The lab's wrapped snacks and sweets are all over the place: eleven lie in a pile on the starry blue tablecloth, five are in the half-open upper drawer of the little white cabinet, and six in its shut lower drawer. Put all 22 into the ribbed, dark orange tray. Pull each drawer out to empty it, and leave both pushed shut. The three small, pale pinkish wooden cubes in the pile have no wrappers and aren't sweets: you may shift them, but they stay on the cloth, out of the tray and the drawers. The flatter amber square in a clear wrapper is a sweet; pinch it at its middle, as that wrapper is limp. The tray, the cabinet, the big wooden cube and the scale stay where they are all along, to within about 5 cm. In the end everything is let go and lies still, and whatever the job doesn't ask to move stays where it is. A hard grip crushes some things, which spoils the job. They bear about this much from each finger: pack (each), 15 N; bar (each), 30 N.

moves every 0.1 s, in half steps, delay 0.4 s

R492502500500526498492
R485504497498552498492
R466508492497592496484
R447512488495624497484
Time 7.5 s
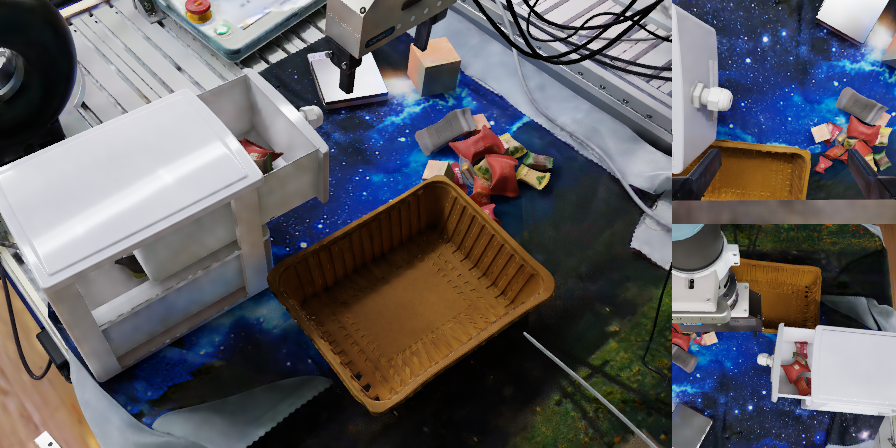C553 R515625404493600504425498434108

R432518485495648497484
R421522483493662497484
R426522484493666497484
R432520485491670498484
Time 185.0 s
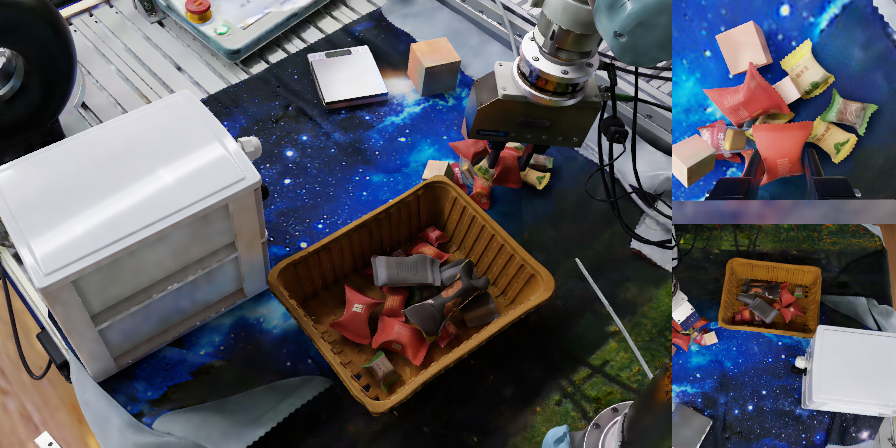C553 R560670409491600500400491504035

R370430323502418491500
R367462316502418491500
R388518340505420493500
R409562367505422493500
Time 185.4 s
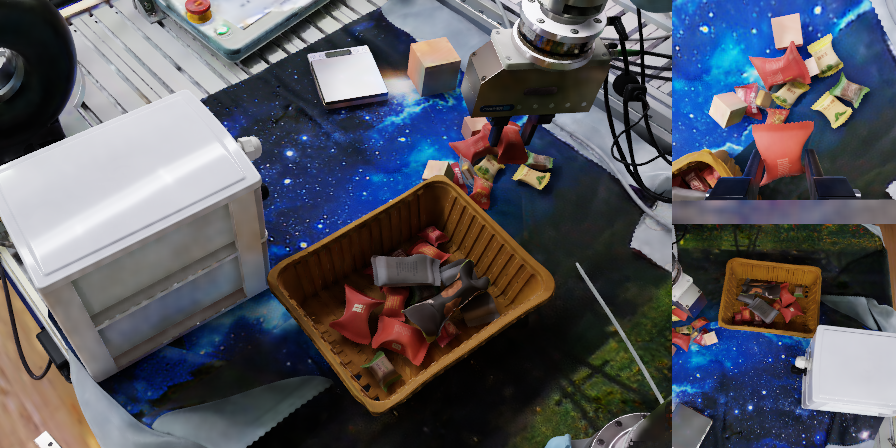C553 R555654402494600499402494484035

R445610417503438495500
R474642458503456495500
R493628485502472498500
R504604499502486498500
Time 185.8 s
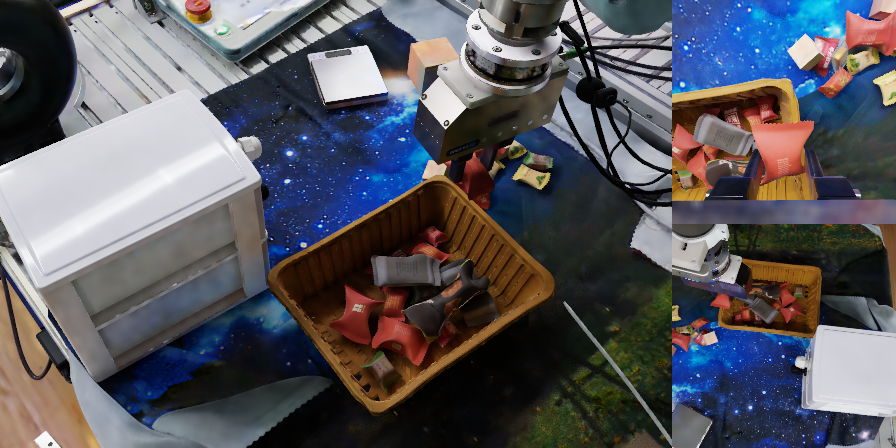C553 R539648382497600499412497452035

R507568503500492500500
R505540503
R504522501
R502510500
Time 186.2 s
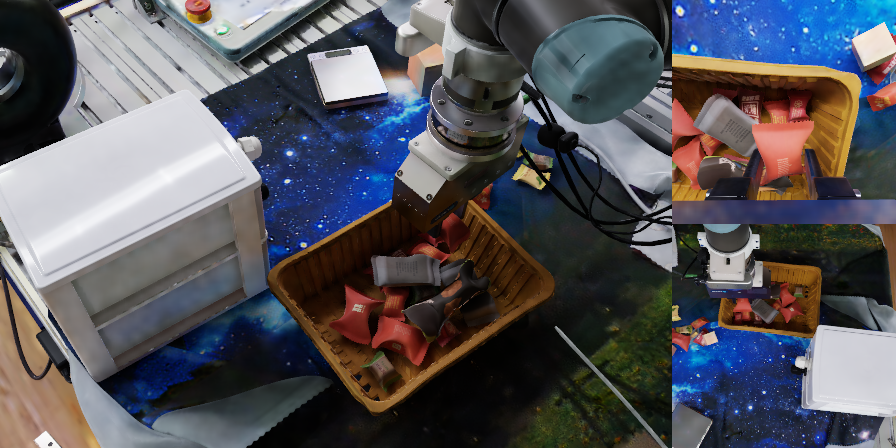C553 R534660375499600500424499435035

R502506500500500500514
R500504500500500500512
R500502500500500500509
hold
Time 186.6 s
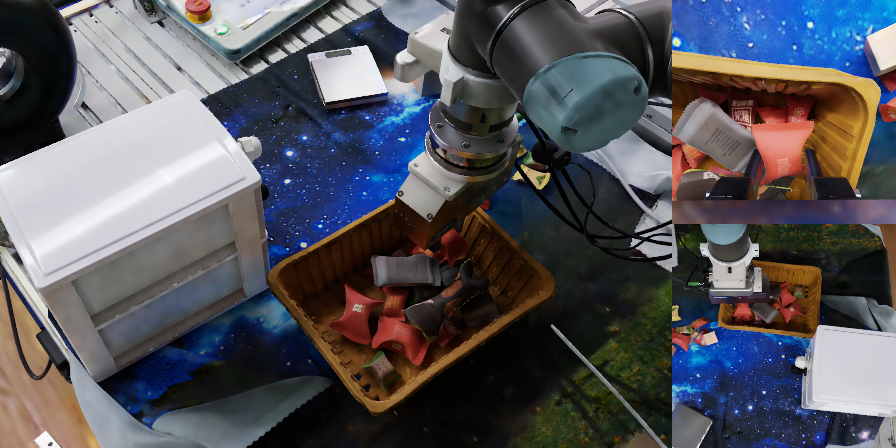C553 R535668376499600500426500433035

hold
hold
hold
hold
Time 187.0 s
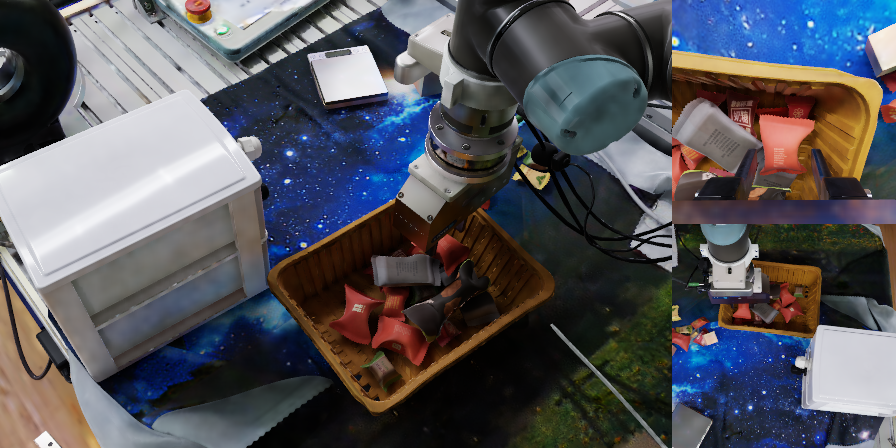C553 R535669376499600500426500433046

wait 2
R500468500500506500500
R500438502500510498500
R506414519504540497511
R511400537505566495511
R527422586506608491507
R542448632506642489500
R553474667503658485500
R558494686501664485500
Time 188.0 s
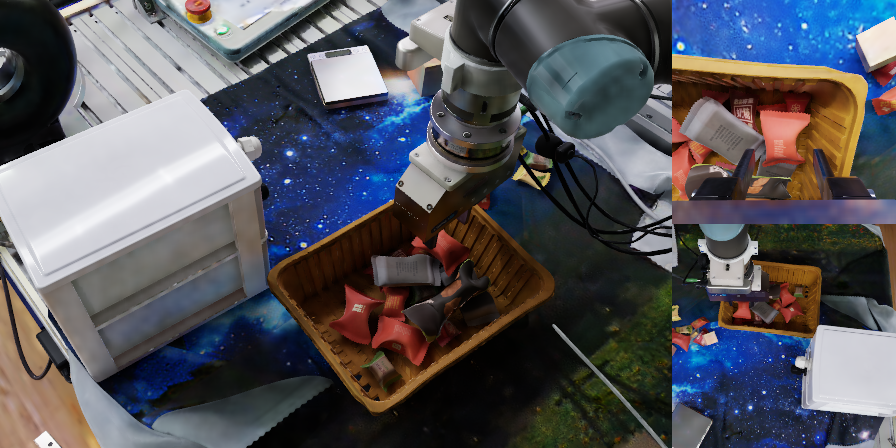C553 R535664376500600500422500437052

R558502682499662484500
R556506673497662484500
R553516667495656485500
R552524663493652487500
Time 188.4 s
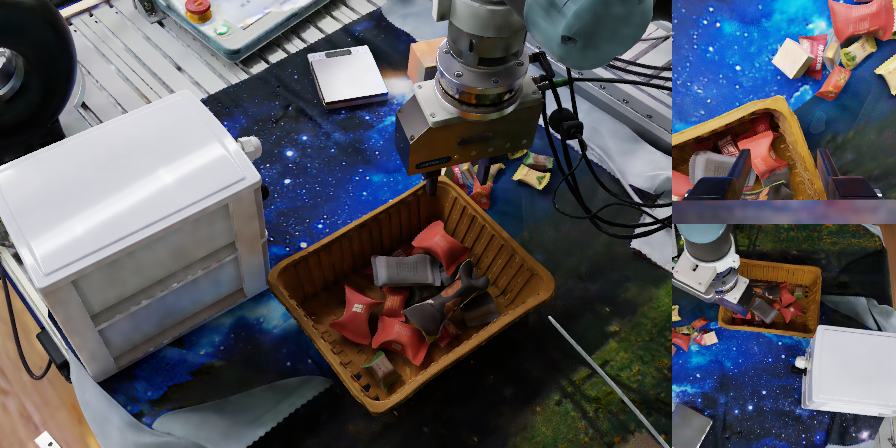C553 R539656389505600501401505485056

R540532621494622489500
R526536581495596493500
R514532540497562496500
R505526513498536498500
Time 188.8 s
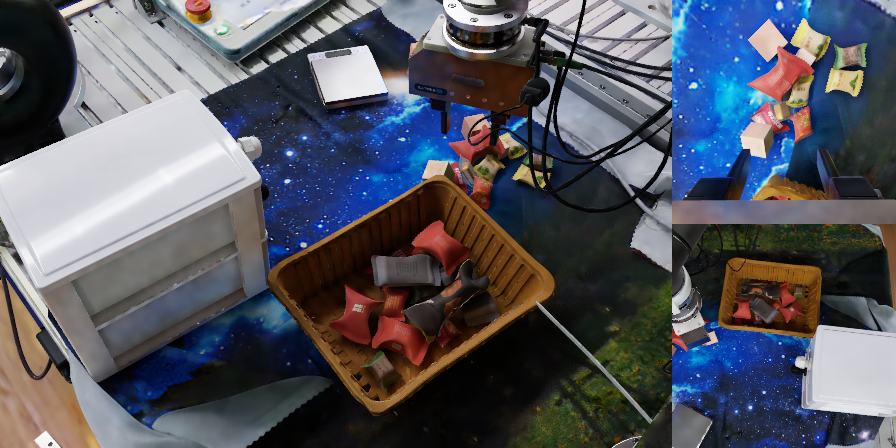C553 R545656408509599496410510542056

R501516504498520498500
R500510500500510500500
R500506500
hold
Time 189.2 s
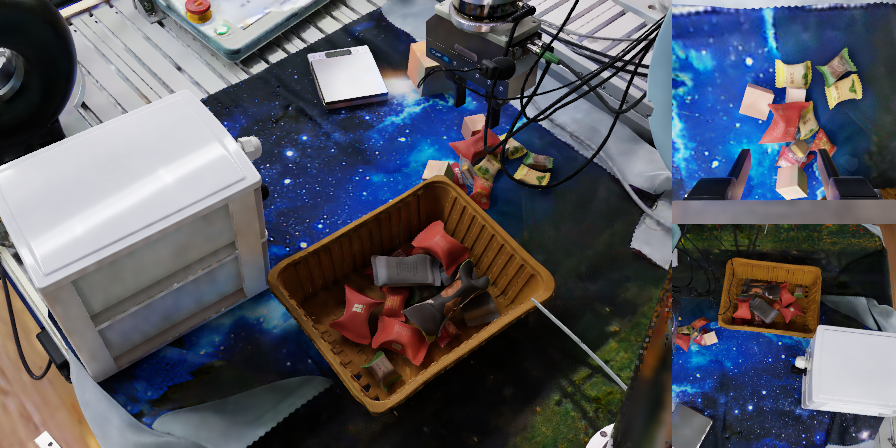C553 R549661422509599488443515581056

hold
R502534498
R503564493
R504584491
